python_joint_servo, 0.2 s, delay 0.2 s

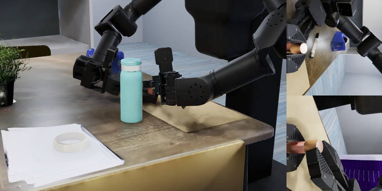R joints -48 -28 83 -58 -43 -32 90, 274 11 25, -70 65 -30, 69 73 -2, 25. L joints -49 56 -88 -96 46 -22 -51, 283 15 81, -24 -94 -26, -97 25 1, 26. Camera 1021 1168 462, -50 -82 -30, -85 52 0
right.servo_j([-0.833, -0.486, 1.447, -1.018, -0.755, -0.565, 1.573])
right.gripper.move(0.025)
left.servo_j([-0.858, 0.983, -1.536, -1.673, 0.802, -0.379, -0.887])
left.gripper.move(0.026)

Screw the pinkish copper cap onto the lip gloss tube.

right.servo_j([-0.867, -0.382, 1.466, -0.863, -0.795, -0.631, 1.702])
right.gripper.move(0.020)
left.servo_j([-0.889, 0.926, -1.531, -1.592, 0.811, -0.390, -0.990])
left.gripper.move(0.000)
